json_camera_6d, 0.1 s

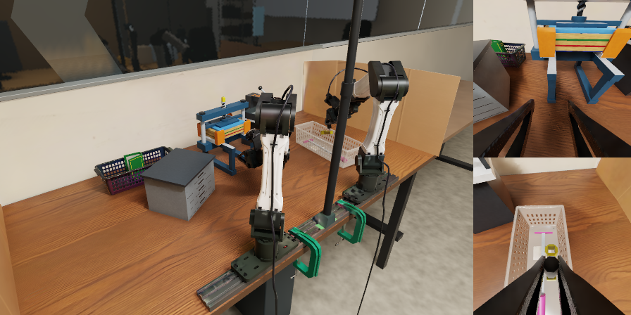R 427 -164 1380, -28 35 90, 90 -24 37, 18. L 31 -7 1137, -65 -1 76, 72 -33 61, 50. Camera 646, -1 -88 -47
{"right": {"position": [0.427, -0.164, 1.380], "rotation": [-0.340, -0.908, 0.247, 0.899, -0.236, 0.369], "gripper": 0.018}, "left": {"position": [0.031, -0.007, 1.137], "rotation": [-0.246, -0.942, -0.227, 0.717, -0.335, 0.611], "gripper": 0.050}}

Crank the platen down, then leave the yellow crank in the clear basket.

{"right": {"position": [0.428, -0.138, 1.390], "rotation": [-0.338, -0.899, 0.279, 0.900, -0.222, 0.376], "gripper": 0.000}, "left": {"position": [0.031, -0.008, 1.137], "rotation": [-0.247, -0.942, -0.227, 0.717, -0.335, 0.611], "gripper": 0.050}}
